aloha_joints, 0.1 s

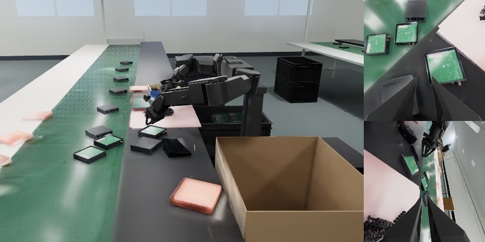R joints -81 56 93 -122 -15 10 11, 402 -75 155, 48 81 -33, 48 7 87, 11. L joints 100 -56 -113 107 88 6 -40, 479 213 94, 46 -36 -81, -70 -71 -8, 31. Camera 475 1723 650, -10 -93 -34, -99 10 0
[1.741, -0.982, -1.966, 1.865, 1.537, 0.101, -0.693, 0.31, -1.418, 0.984, 1.618, -2.131, -0.264, 0.171, 0.199, 0.11]

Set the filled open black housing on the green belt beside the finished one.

[1.731, -0.958, -1.961, 1.890, 1.594, 0.204, -0.723, 0.32, -1.406, 1.040, 1.608, -2.204, -0.331, 0.126, 0.285, 0.10]
